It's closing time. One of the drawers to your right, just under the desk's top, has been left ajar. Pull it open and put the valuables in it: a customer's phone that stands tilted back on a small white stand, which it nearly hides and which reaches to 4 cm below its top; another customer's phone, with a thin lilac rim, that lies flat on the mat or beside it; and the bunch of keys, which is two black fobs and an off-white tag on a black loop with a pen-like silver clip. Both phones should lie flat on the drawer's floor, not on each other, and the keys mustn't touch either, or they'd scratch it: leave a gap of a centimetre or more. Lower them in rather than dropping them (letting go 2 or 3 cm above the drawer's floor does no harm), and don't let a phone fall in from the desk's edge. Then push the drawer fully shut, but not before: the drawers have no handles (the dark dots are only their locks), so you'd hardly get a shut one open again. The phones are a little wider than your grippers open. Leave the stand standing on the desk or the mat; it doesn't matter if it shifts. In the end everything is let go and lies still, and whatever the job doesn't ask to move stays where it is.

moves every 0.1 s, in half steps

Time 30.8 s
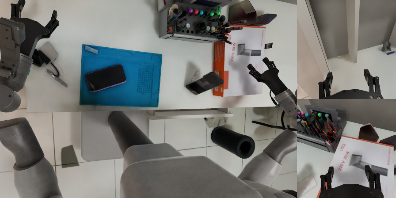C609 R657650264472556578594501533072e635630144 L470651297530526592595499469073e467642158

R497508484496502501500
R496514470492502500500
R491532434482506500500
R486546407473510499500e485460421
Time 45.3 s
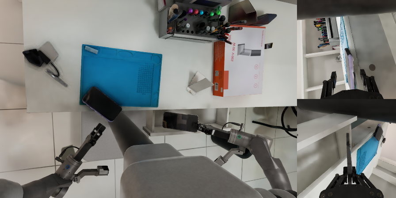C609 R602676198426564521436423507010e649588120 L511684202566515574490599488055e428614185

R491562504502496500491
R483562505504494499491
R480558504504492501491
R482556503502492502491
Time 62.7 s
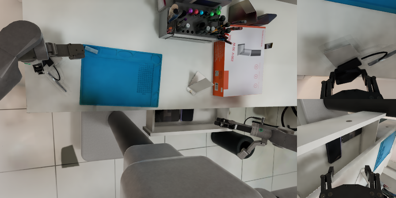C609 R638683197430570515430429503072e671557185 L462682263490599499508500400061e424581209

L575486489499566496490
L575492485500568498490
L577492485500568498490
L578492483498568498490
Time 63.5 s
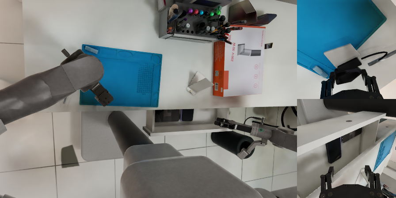C609 R638683197430570515430429503072e671557185 L492680256495600505422500437061e430579220

L579498478502570500490
L580498480502572500490
L580498480502572500490
L577498479502572500490e550480549
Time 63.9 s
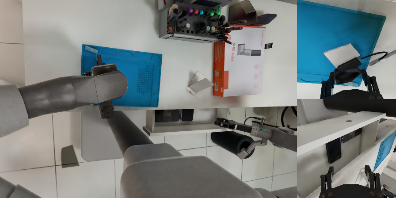C609 R638683197430570515430429503072e671557185 L508680252499600508401500485061e438579228

L577498477502572498490e554480549
L573498480502570500490
L573502478502570500490
L573504480502570500490
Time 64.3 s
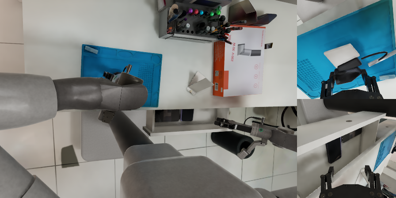C609 R638683197430570515430429503072e671557185 L526681246506600508410502544061e450576239

L570504480502566502490
L568504483504564501490
L560504486502558500490e551510523
L555504487500550500490e544514518
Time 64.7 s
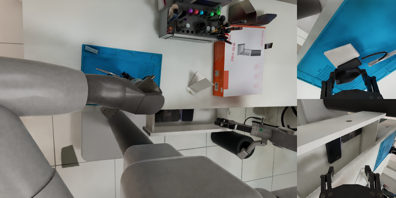C609 R638683197430570515430429503072e671557185 L539682241508599506439500580061e462577245

L547514489500540500490
L539524490500534500490
L521530494500518500490
L507532497500506502490
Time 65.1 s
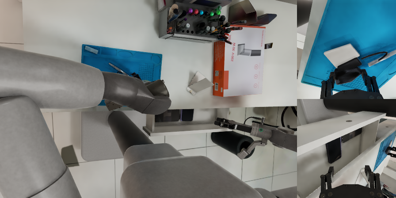C609 R638683197430570515430429503072e671557185 L545687240510599505456500590061e469580247

L502520500
L502506500
hold
hold
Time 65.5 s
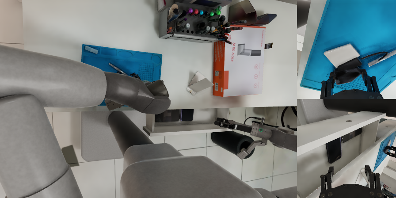C609 R638683197430570515430429503072e670556186 L545688239509599505457500590061e470582247

R491488508495508495500 L500500502500500500514
R480476514490514490500 L500500502500500500513
R458452524482522483500 L500500502500500500510
R444434535477532476500
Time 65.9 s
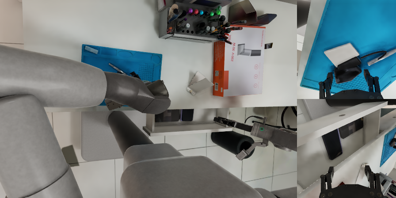C609 R634677202441579518424439521072e666546190 L545688240509599504457500590072e469581247

R432432538474532481500e463398438 L498486502
R429438542477530486500e488436378 L496470503
R420448562483528495500 L475440507502498500500
R413456566482528501500 L454420513502496498500
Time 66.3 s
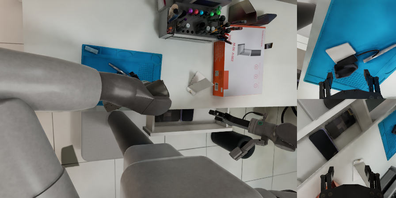C609 R620667210453587513428454551072e662535177 L541680240509600504456500590072e464577245

R406478561478524510500 L417430522502484498500
R396492561476522521500e553598478 L389448526502474500500
R390510564477522529500e566652475 L368462524500468500500e368484409
R384514575482522534500 L366464522500468500500e371496391
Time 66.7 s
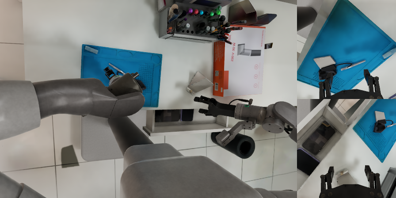C609 R602666220445583507442456569072e670550175 L522671244508599506442500582072e444570234

R388522565483520526500 L366464522500466500500
R387524561483520518500 L370464523502466498500
R383514557485520507500 L396472520502474500500
R385506557487518494500 L423478513500480500500
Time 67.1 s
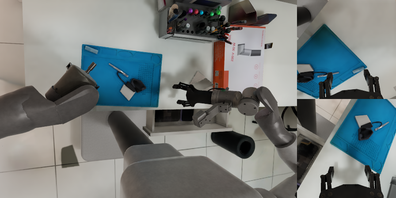C609 R578673232440580503458466584072e667600172 L494664249506600507425500566072e424570209

R389496546488512482500 L463486507500490498500
R395492537490506471500 L487496507
R404486529492502467500
R415486525492502467500e434496672
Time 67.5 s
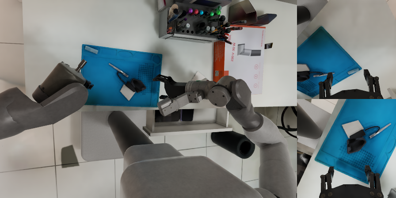C609 R562674238458591498458482589072e652622189 L491664250507599508423500564072e422570205

R427488522494502467500e447434690
R450494528499498462500 Le503486504
R460494524498498470500 Le503484504
R471494520500498478500e440438589
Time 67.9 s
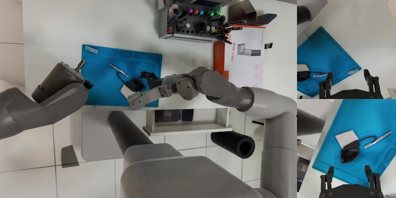C609 R548672240481598492458499591072e638608223 L491663250507599508423500564072e422569205

R486498513502498487500
R496498511
R499500504
hold
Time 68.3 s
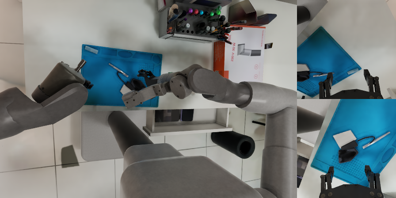C609 R547672241485599493457500590072e635604228 L491663250507599508423500564072e422569205

hold
hold
hold
R498512500
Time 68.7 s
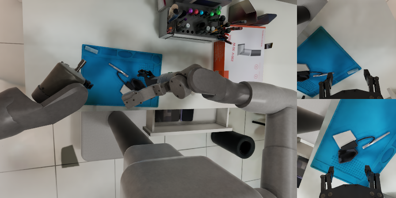C609 R547672242485599493457499590072e634605228 L491663250507599508423500564072e422569205

R496522499500502500500
R493544493
R488562492498502500500e490510500
R490562490e491504504
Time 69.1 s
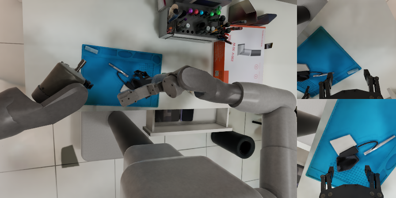C609 R545681241484598493458500591072e633607228 L491663250507599508423500564072e422569205

R497550494
R495534497
R497526493
R497514496500500500460e499494504
